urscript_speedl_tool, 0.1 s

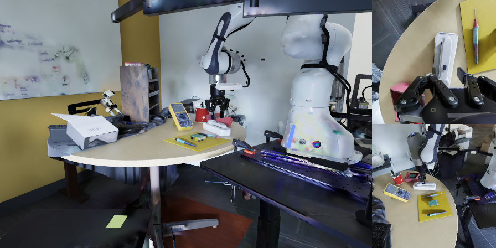R 161 223 1192, 0 100 0, -88 0 -47, 54. Camera 304, 0 21 98, 100 1 0

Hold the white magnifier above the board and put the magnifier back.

speedl(in_tool([0.010, 0.000, 0.069, -0.01, 0.00, -0.06]), a=5)
rq_move(98)
